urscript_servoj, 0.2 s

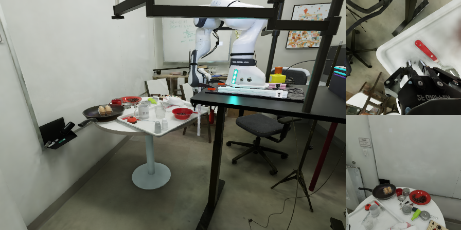R joints -34 68 0 -122 1 189 5, 350 -246 20, -1 0 -100, 63 77 -1, 28. Camera -173 1008 473, 49 -80 -35, -86 -52 -1
servoj([-0.6015, 1.1898, -0.0077, -2.1213, 0.0122, 3.3011, 0.0876])
rq_move(169)

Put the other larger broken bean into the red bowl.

servoj([-0.6011, 1.1898, -0.0077, -2.1214, 0.0122, 3.3009, 0.0888])
rq_move(255)
